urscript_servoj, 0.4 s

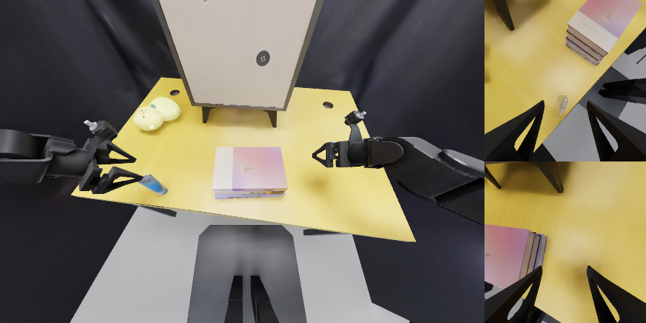R joints -27 63 50 -133 -76 -48 47, 452 -238 141, 48 28 -83, 18 -96 -22, 70. L joints 36 -93 -61 122 73 -21 -35, 384 313 180, 28 -46 -84, -80 -60 5, 68. Torso joints 88. Base. Camera 221 24 503, 50 0 -87, 0 -100 0
servoj([-0.4646, 1.1067, 0.8789, -2.3286, -1.3213, -0.8413, 0.8160]) # right
rq_move(77) # right
servoj([0.6337, -1.6211, -1.0678, 2.1300, 1.2736, -0.3642, -0.6106]) # left
rq_move(82) # left
set_torso([0.088])
set_base([0.000, 0.000, 0.0000])

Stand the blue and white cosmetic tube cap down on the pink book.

servoj([-0.4567, 1.1164, 0.8789, -2.3286, -1.3213, -0.8395, 0.8160]) # right
rq_move(75) # right
servoj([0.6201, -1.6928, -1.0748, 2.0311, 1.1551, -0.6010, -0.4633]) # left
rq_move(77) # left
